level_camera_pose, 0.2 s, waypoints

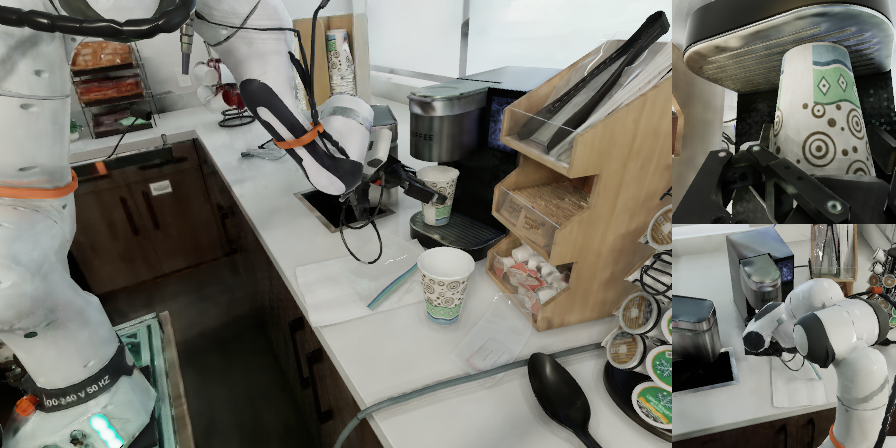R 188 377 778, 85 51 10, -11 0 99, 80. Camera 488, -5 49 87, 100 10 0
R547594444585551510489500599080

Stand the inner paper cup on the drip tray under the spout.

R547594445586550509489500599081
